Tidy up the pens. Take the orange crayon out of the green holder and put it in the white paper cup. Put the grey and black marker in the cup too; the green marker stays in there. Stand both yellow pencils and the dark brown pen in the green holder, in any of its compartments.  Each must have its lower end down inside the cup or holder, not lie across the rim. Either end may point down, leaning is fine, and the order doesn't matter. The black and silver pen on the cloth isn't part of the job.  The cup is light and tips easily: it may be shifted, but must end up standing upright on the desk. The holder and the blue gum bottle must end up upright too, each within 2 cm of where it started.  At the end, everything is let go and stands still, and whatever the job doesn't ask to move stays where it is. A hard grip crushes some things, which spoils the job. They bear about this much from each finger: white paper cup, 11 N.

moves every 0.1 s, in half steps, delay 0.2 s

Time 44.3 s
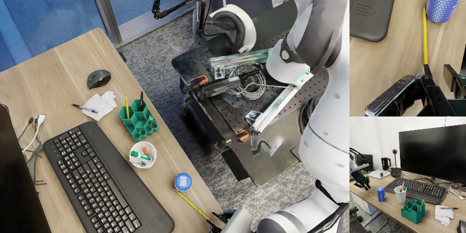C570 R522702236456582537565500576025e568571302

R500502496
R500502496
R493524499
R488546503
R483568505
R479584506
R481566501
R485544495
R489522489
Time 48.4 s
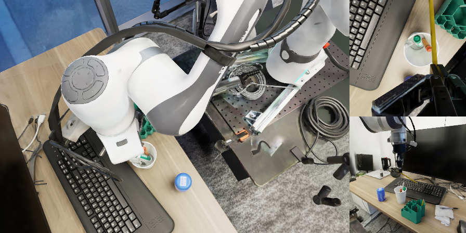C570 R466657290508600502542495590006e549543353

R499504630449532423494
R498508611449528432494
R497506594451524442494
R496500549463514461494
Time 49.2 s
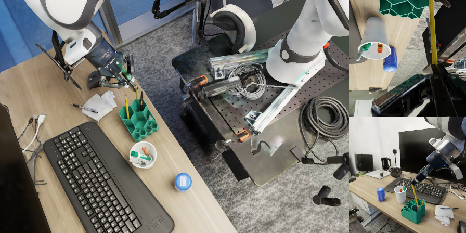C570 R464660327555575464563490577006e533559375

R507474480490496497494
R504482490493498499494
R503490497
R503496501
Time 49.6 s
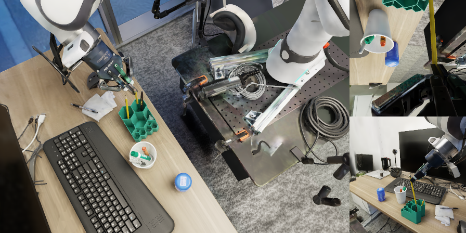C570 R465657324557573462562492578006e532560375

R503498503
R502500506
R502500506
R502500506
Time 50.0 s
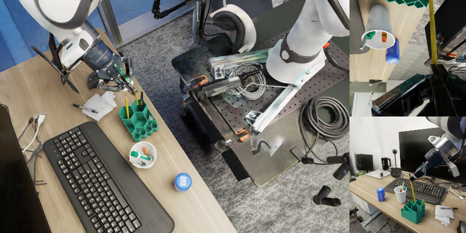C570 R465656323557572461562493578006e532560374

R502500506
R502500504
hold
hold
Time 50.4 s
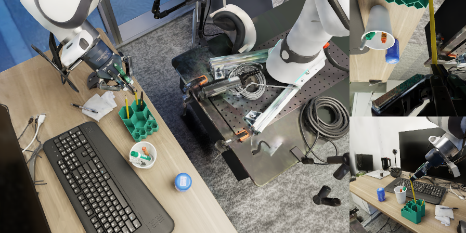C570 R465656324557572461562493578006e532560375

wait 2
R502518499
R502536499
R496570500
R487602499
R480622498
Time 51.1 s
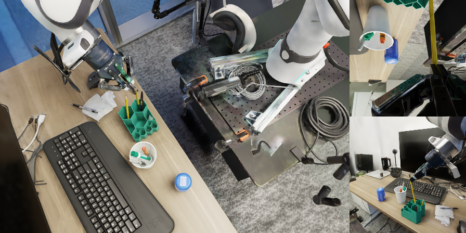C570 R465658324558572461562493578006e532560375

R476632499
R475610497
R473586498504496505494
R471554499505496507494
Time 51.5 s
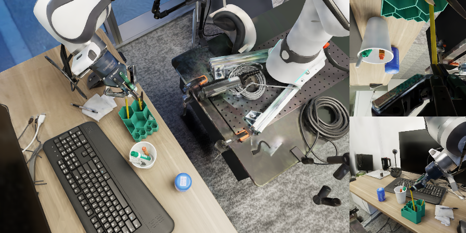C570 R466671325558570459563493578006e528565376

R473534498505496507494
R474522500507496506515
R477520501507496506515
R480520499507496506515
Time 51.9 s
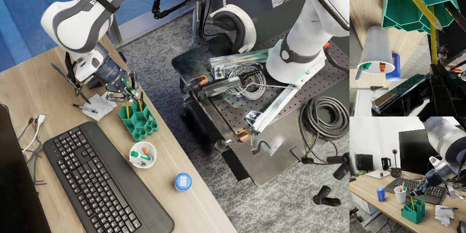C570 R465677324558570458563494577006e526570376

R483522500506496504507
R474496506506496504500
R466466512
R459418521503500501540
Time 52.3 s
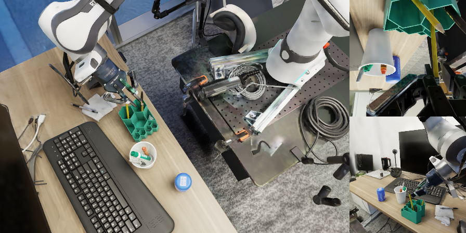C570 R463678325557572460562494578021e526570375

R457378528501502497540
R463370530501502497540
R470376527503502497540
R487414520503502497540
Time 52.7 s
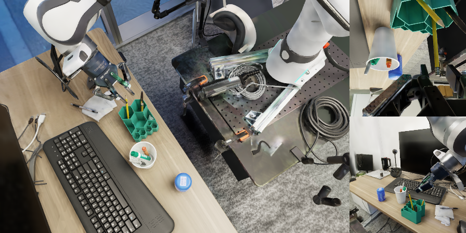C570 R457669326556573461561495579037e525571374

R499448513502502495539
R507476508502502495530
R512490504502502495521
R512492504500502496512
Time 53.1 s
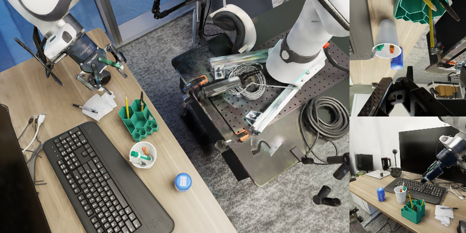C570 R453657329556574462561495579072e526570374

R510492504
R510492503
R508492503
R505494502
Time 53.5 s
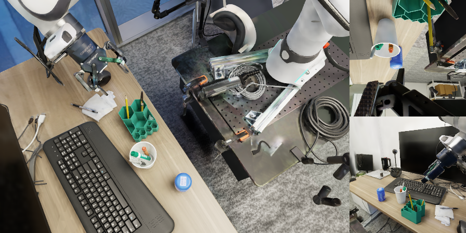C570 R453657329557573462561494579089e526570374

R504494500
R504496500
R504496500
R504498500
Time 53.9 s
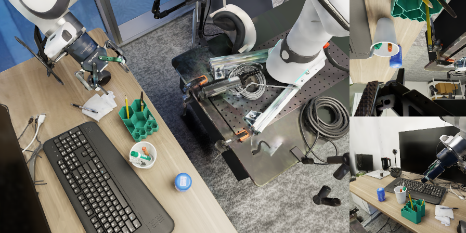C570 R454656329557573461562494579089e526570375

hold
hold
hold
hold
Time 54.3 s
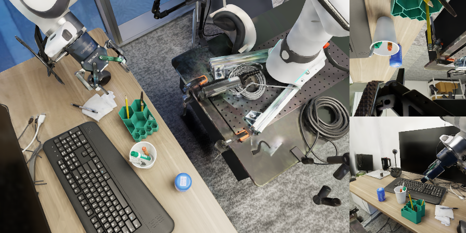C570 R454656329557572461561494579089e526570375

hold
hold
R496504502
R496504500
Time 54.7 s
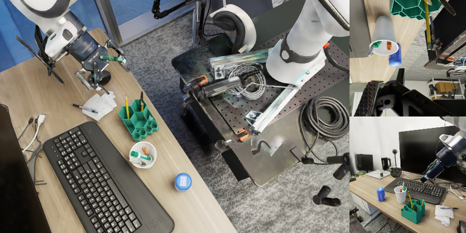C570 R455655329557572461561493579089e526569375

R496504500
R497504499
R497504499
R497504499
R497502499
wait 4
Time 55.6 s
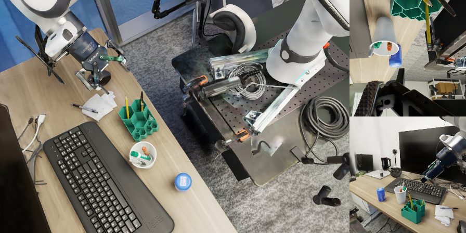C570 R454656330557573461562494579089e526569375

hold
hold
hold
hold
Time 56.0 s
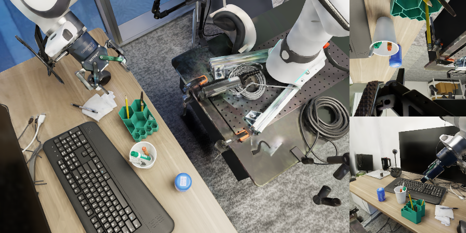C570 R454656330557573461562494579089e526569375

done
